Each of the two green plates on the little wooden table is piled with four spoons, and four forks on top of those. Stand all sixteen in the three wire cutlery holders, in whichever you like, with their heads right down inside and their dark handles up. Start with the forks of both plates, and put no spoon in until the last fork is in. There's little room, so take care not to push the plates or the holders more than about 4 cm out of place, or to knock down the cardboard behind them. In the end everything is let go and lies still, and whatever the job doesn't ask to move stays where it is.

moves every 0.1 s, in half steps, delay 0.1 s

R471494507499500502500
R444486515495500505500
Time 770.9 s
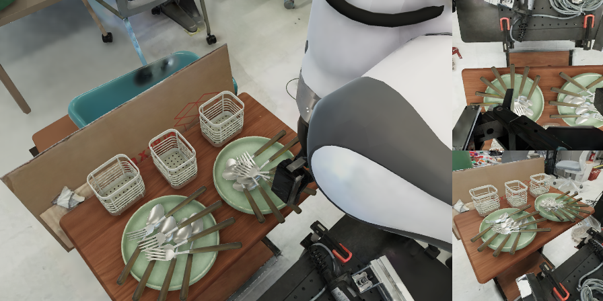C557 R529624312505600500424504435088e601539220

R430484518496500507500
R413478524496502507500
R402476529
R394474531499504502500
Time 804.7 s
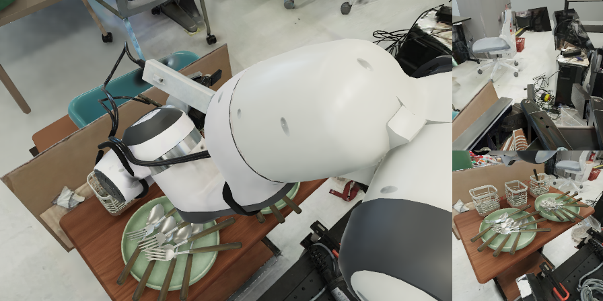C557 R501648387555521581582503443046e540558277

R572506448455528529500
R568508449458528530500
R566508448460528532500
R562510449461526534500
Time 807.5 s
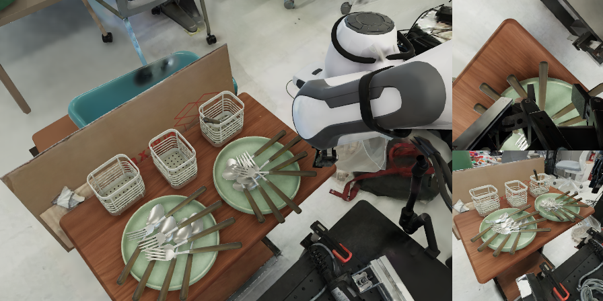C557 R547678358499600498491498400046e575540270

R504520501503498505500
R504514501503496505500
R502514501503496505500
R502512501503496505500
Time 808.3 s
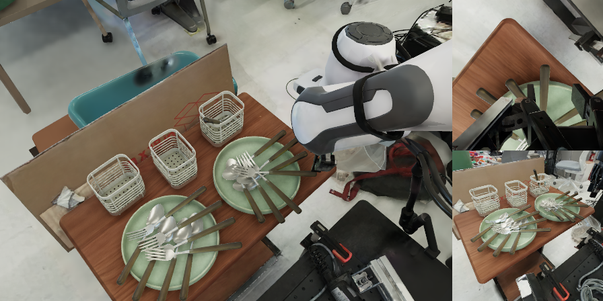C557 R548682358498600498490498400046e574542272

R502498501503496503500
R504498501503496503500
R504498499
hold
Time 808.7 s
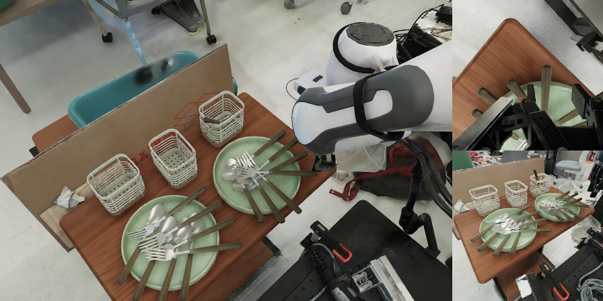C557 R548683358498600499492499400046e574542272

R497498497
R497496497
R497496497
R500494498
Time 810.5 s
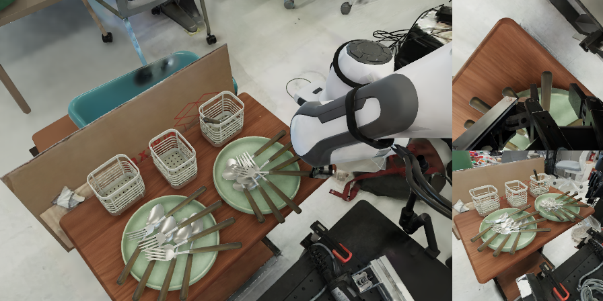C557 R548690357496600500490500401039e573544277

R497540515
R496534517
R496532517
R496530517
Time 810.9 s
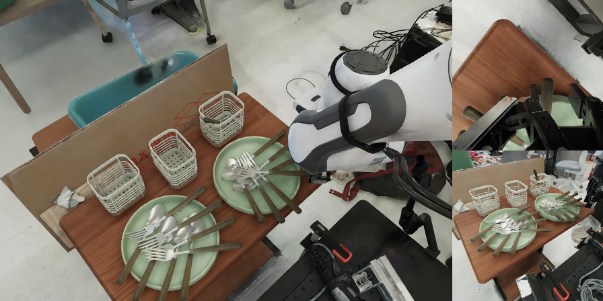C557 R548695357496600500489500401039e571546280

R495528514
R496528509
R496526509
R496522509
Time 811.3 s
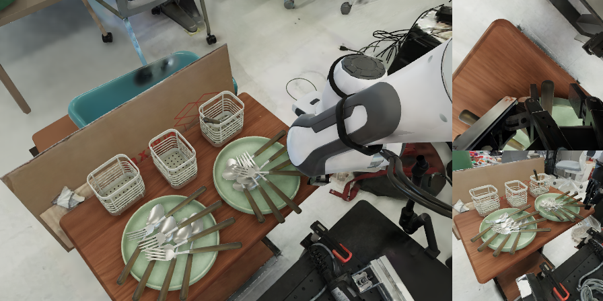C557 R548697357496600500489500401039e571546281

R496520511
R498516511
R498516511
R498516511
R498516511
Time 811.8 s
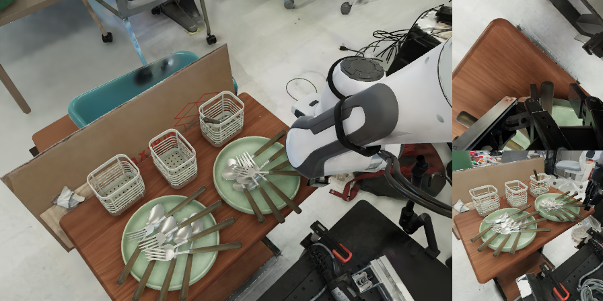C557 R548698357496600500489500401039e571547282

R498514511
R496510511
R496504511
R497500507
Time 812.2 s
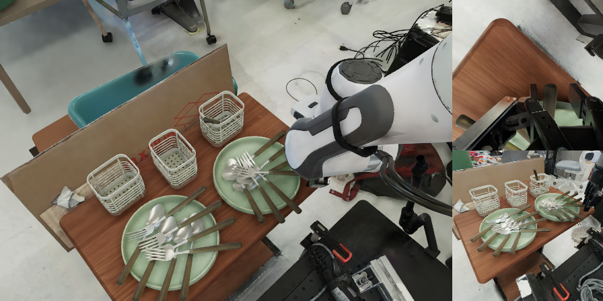C557 R548699357496600500490500401039e570548283

hold
hold
hold
hold
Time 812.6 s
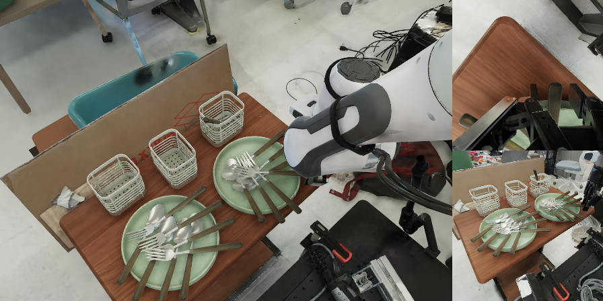C557 R547700358496600500490500401039e570548284

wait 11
R501498498500500500461
R501498498500500500461
R501498498500500500464
R501498498500500500474
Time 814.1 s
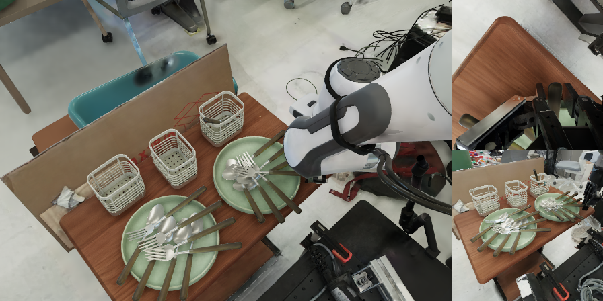C557 R547700358496600500490500401021e570548284

R501496498500500500484
R501496498500500500486
R503474497500500500486
R505452497500500500486
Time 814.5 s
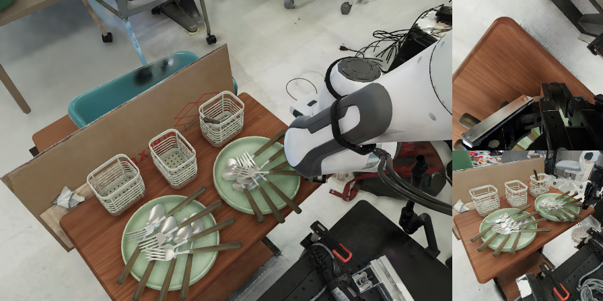C557 R547699358496600500490500401015e570548283

R508414498500496498490
R510382498501492496490
R501364498502480483490
R489356498501470471490
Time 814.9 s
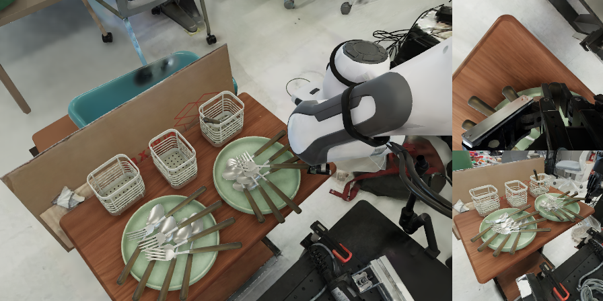C557 R547688358497600499493499400015e573544276

R463364498504468462490
R437374504507466459490
R416390509509466459490
R405402514511466458490
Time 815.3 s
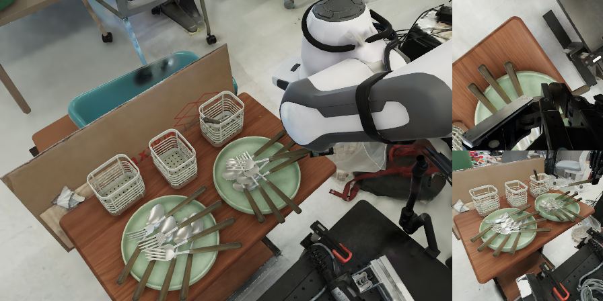C557 R542667356513599500513499401015e575539264

R397412518513468458490
R394418523515468458490
R389422526517468459490
R382428530520468461490
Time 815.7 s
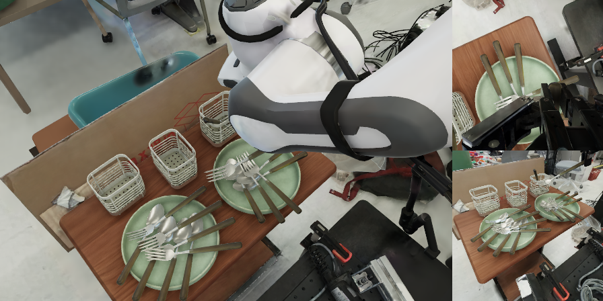C557 R529652354532594509533498406015e572538260

R384442531520470464490
R388456532521474468490
R399466534520478473490
R401472533521478475490
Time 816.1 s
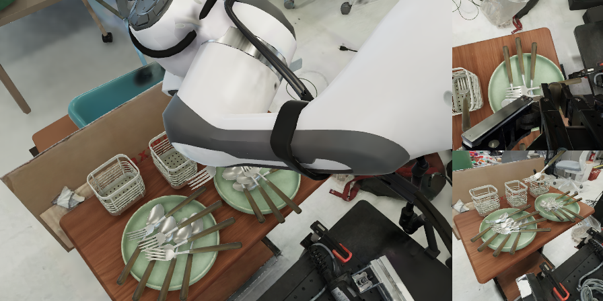C557 R514641354544587523550498413015e566539261

R397474532521478477490
R398476530522480479490
R391478527522480479490
R387480526524478480490
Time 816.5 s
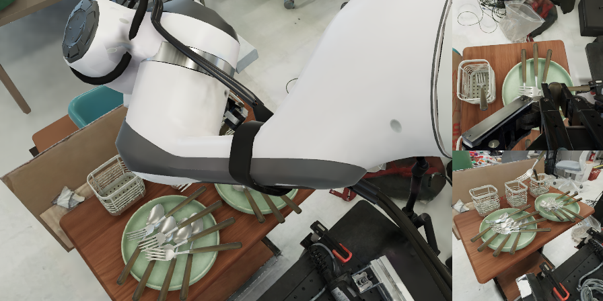C557 R503635355550579536561498421015e560541263

R387484524524478480490
R382488523525478482490
R380492522527476482490
R382494521527478483490
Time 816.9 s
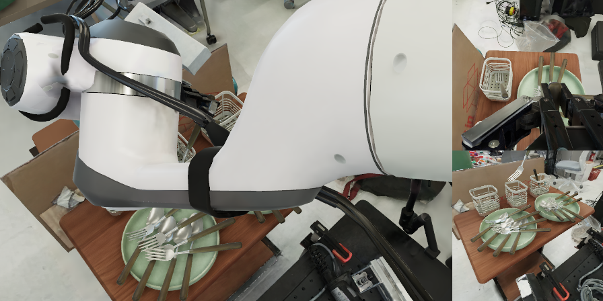C557 R490630356552569550571497429015e554545265

R379500520527476483490
R375504519527476485490
R377506518528478487490
R375510517528476487490
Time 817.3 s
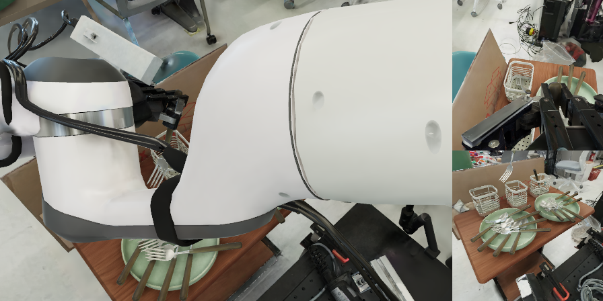C557 R477628357550558564580497440015e546549266

R372510515530476487490
R376512514528476489490
R376516513529476491490
R381516511529478491490
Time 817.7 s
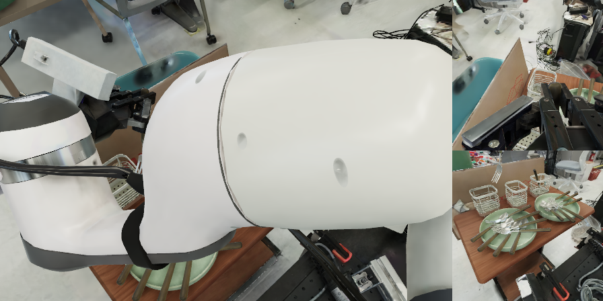C557 R463627358545547576587497450015e538554267

R390516511527480494490
R410516511522486497490
R420518510518490498490
R429518510516492500490
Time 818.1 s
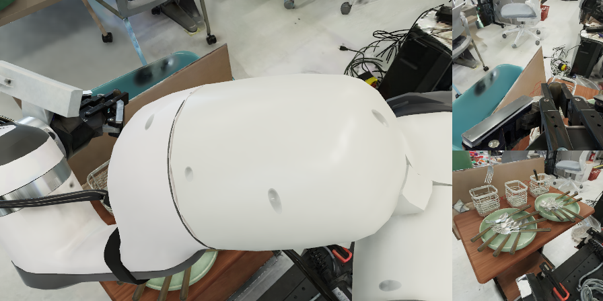C557 R452628358539538584591497458015e532559267

R432518508515494501490
R438520506513494501490
R446524504511496502490
R451526503511496502490
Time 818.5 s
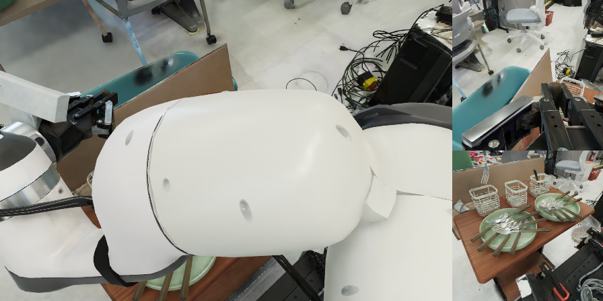C557 R447628359538535585592498460015e529562268

R456528504511498502490
R460524503511498502490
R462526503511498502490
R464526502511496502490
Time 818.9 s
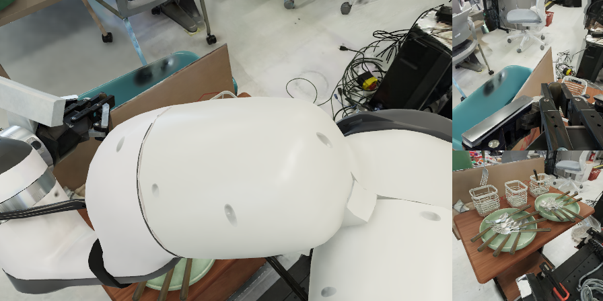C557 R445630359538535585592497460015e527564268

R466522502511496502490
R466518502509496504490
R466516502509496504490
R466514502509496504490
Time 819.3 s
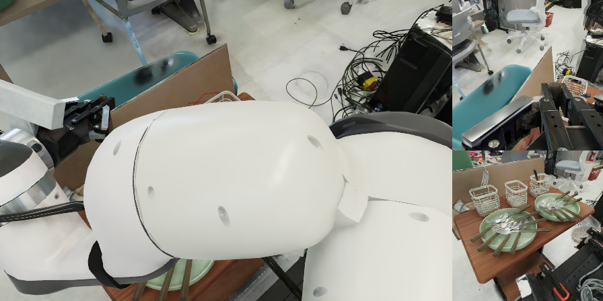C557 R445632359539535586592497460015e526565268

R466514502509496504490
R467514501509496504490
R469516501509498504490
R478514501505498503490
R486508501
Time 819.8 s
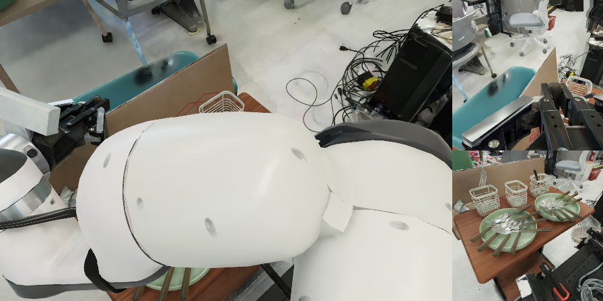C557 R442633359537532587592499461015e524567268

R495500503
R501496504
R502494501
hold
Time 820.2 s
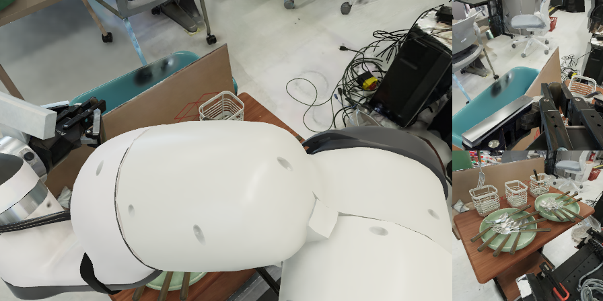C557 R440634359537531587592500461015e523569268

hold
R503500497
R503500497
R498530500496500501490
R494560501491500504490
R494562501491500504490
R498580500493502504490
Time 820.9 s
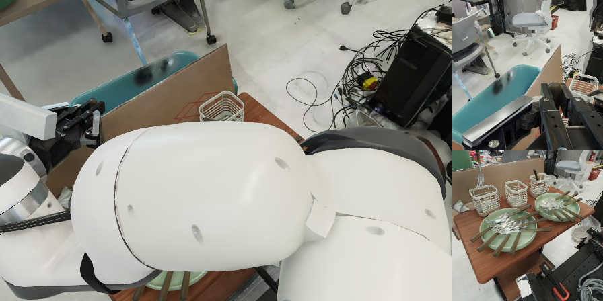C557 R440636359536532587593500462015e522570268

R500584498495502503490
R499584496
R499578496
R500564498
